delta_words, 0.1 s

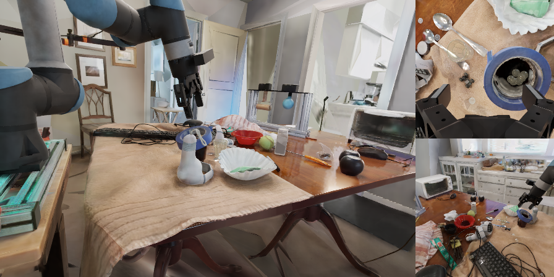R -33 64 633, 29 93 24, -26 32 -91, 85. Camera 237, 2 23 97, 100 -8 0

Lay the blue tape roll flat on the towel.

R left 2 down 3 tipaway 0
